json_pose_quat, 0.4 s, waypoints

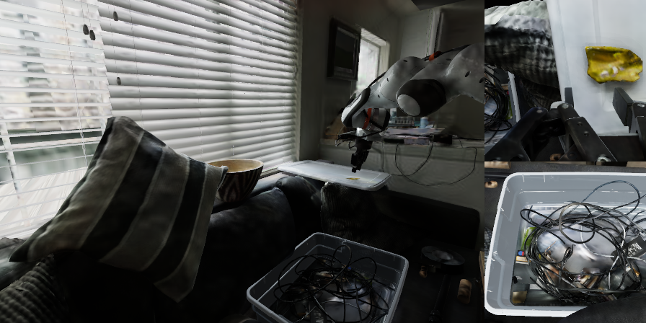R 575 -537 110, 18 -5 -98, -12 -99 3, 44. Camera 221 693 415, 66 -72 -21, -74 -67 -3
{"arm": {"position": [0.575, -0.537, 0.110], "rotation": [0.021, 0.994, -0.059, 0.091], "gripper": 0.044}}

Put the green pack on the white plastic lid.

{"arm": {"position": [0.523, -0.462, 0.110], "rotation": [0.033, 0.995, -0.059, 0.067]}}
